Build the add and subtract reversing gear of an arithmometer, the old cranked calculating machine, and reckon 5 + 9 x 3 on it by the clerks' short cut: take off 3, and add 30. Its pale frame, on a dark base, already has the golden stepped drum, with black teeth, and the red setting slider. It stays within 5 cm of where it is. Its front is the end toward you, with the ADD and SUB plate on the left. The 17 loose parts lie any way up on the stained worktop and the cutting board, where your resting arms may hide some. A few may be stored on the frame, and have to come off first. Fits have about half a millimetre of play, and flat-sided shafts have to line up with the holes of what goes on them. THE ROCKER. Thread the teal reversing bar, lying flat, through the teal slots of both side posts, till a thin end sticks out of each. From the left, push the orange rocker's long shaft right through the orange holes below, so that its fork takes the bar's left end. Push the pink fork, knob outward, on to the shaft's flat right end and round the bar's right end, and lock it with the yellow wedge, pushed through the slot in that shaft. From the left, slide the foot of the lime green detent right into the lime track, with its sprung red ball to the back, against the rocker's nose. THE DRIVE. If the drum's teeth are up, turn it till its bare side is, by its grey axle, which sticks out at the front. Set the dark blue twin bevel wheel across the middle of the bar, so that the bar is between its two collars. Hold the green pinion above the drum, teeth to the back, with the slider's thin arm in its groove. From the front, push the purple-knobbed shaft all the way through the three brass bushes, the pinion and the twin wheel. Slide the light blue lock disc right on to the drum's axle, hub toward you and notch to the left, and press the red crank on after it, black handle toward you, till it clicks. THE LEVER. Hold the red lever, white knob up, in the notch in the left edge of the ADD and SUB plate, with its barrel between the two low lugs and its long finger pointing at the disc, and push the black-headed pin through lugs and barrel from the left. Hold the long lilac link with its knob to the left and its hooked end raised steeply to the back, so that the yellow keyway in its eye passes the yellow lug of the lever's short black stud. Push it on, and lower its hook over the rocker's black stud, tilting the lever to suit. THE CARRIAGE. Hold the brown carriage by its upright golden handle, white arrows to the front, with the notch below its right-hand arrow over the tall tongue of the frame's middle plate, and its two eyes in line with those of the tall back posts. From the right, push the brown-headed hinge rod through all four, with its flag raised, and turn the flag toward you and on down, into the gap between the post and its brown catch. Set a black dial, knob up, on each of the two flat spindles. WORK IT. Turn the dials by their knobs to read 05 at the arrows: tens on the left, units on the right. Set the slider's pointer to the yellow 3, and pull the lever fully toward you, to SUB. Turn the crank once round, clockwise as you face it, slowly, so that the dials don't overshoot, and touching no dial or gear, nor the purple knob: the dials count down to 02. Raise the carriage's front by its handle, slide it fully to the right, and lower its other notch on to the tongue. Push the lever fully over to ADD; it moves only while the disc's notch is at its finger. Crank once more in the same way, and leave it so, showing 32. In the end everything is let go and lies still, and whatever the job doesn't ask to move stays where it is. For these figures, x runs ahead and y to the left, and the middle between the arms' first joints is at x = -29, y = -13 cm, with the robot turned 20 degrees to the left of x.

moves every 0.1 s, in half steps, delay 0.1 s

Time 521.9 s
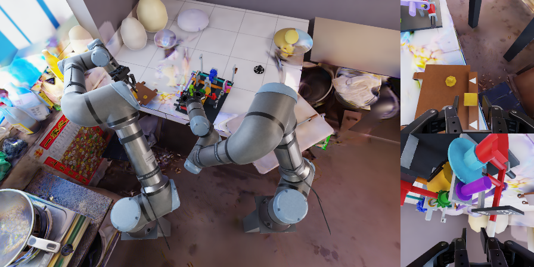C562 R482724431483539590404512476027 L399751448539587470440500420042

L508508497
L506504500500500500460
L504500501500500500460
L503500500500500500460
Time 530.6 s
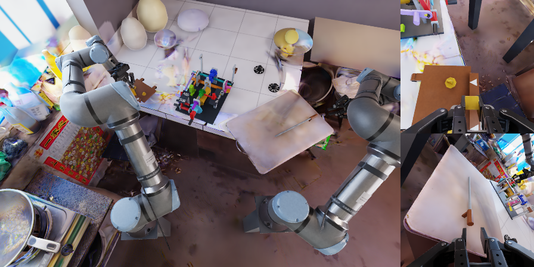C562 R669748412411545496462430560027 L400745447539587470440500420021

R500506500
R499504499
hold
hold
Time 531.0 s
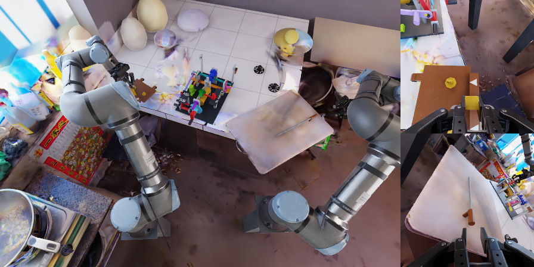C562 R669749411410544496463430561027 L400745447539587470440500420021

hold
L519492512500498500490
L572472540500494503490
L653442574502488504490
L749408606502482504490
L722418590502486504490
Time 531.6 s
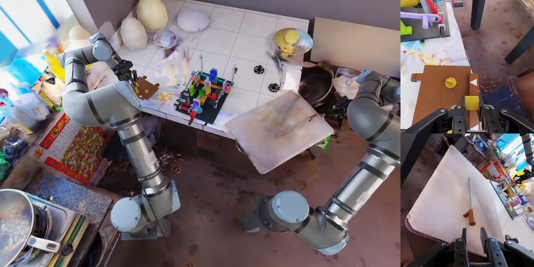C562 R669749411410544496463430561027 L407742451539588472442500419021

L790392592500482503490
L723418562501486501490
L788394555500484500490
L725418536500488500490
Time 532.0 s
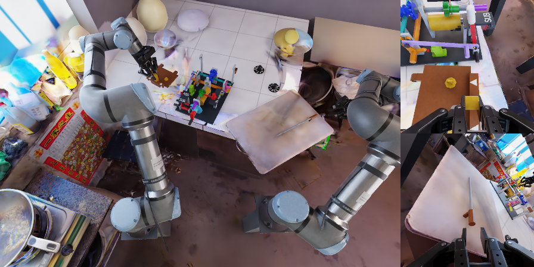C562 R669749411410544496462430561027 L434732462539588475447500415021

L782396526500484497490
L718420514500488497490
L756404500498486496490
L692428494498490496490
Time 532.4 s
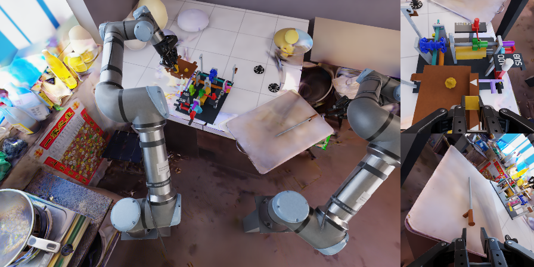C562 R669749411410544496462430561027 L468719467541588478452500412021

L704424484496490496490
L673436480496492496490
L628452482497494497490
L584470486
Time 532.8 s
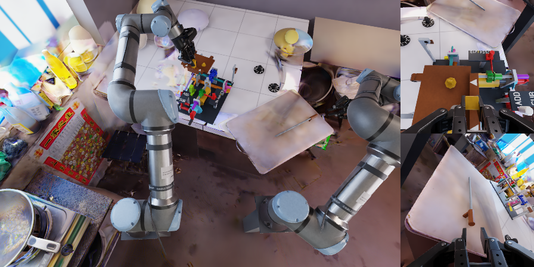C562 R669749411410544496462430561027 L491710466544587479456500410021

L546484493
L524494497
L513498498
L507500498
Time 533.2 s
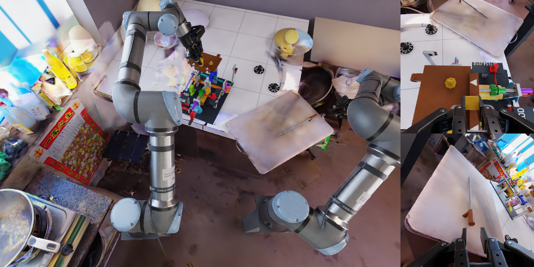C562 R669749411410544496462430561027 L499707464544587479457500410021

hold
hold
hold
hold
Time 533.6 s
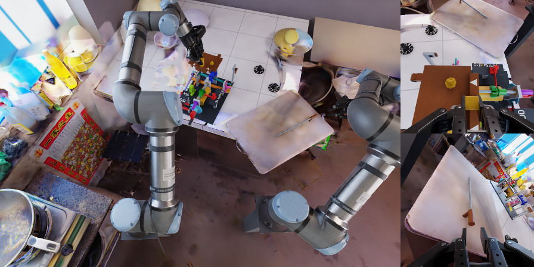C562 R669749411410544496462430561027 L500707464545587479458500409021

hold
R490506499500500500511
R479512500501500501511
R469518499503500500511
R460518500503500500511
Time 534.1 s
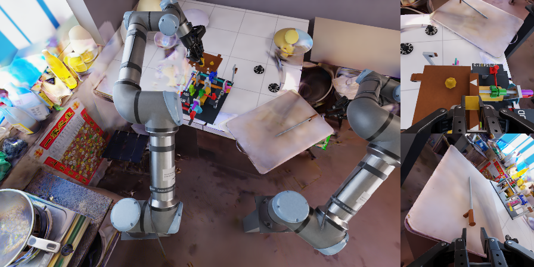C562 R668750411410544496463430561030 L500707464545587479457500409021

R463514499503500500505
R462516498
R462516498
R459518498
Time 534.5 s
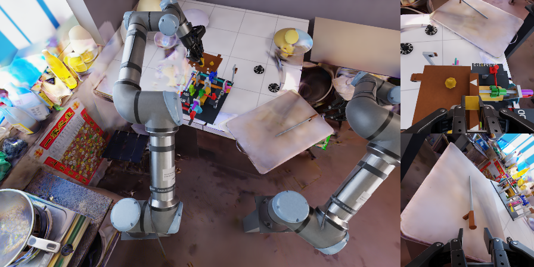C562 R664752411410544496463429560038 L500707464545587479457500410021

R456518498
R463514499
R463514499
R466514499503500500500
